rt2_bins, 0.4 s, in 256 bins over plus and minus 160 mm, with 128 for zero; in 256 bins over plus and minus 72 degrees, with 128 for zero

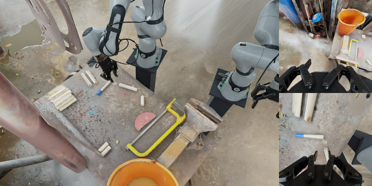R 274 -411 76, 1 34 -94, -100 9 2, 46. L 348 358 396, 47 0 -88, -2 -100 -1, 90. Camera 876 62 1100, -47 -23 -85, -44 90 0

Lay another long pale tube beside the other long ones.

0 124 164 114 136 128 137 124 128 128 128 128 128 128 0
